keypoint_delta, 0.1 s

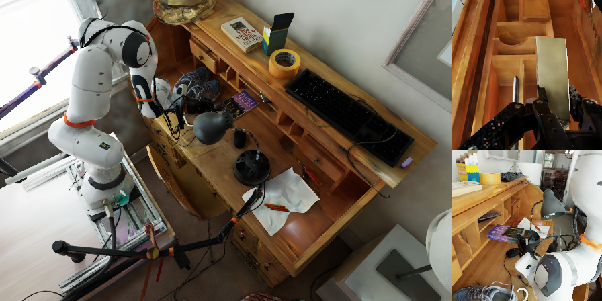R -27 1081 834, 97 -1 -24, 1 100 3, 28. Camera 1446, 0 86 50, 100 0 0

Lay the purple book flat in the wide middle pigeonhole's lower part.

R552501513505534518503478516
